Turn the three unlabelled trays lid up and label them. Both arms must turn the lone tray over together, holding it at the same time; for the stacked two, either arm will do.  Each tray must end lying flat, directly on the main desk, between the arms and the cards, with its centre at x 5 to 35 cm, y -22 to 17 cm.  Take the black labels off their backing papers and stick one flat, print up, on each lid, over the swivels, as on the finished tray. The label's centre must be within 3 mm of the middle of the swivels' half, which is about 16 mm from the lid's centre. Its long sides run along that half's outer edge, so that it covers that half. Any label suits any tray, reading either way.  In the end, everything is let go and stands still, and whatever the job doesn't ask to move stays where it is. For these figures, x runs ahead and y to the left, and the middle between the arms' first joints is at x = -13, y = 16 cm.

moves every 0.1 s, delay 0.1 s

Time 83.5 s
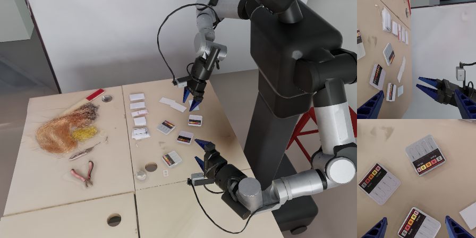C545 R509726498462589476456505590070e538644574 L515712421441516579496402517084e614678375

R506476534498476508510
R504482526498482506509e534455526
R503488520499487504505
R502494509499494502500
R500498503
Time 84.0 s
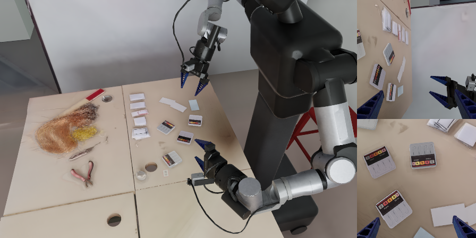C545 R511717511462584461428500569085e553621590 L515712421441516579496402517084e614678375

hold
hold
hold
hold
hold
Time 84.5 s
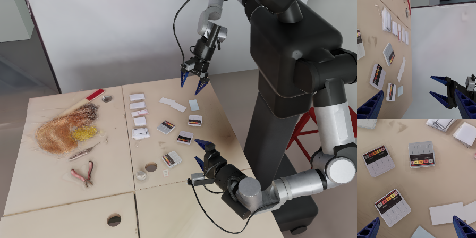C545 R511717512462584460428500569085e554620590 L515712421441516579496402517084e614678375

hold
hold
hold
hold
hold
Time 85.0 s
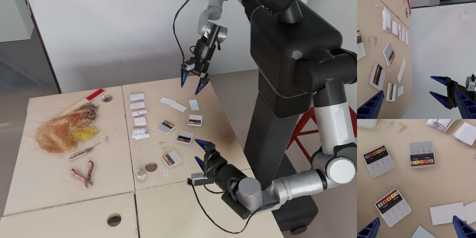C545 R511717511462584460428500569085e554620590 L515712421441516579496402517084e614678375

hold
hold
hold
hold
hold
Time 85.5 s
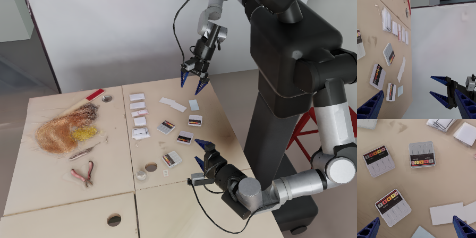C545 R511716511462584460428500569085e554620590 L515712421441516579496402517084e614678375

done
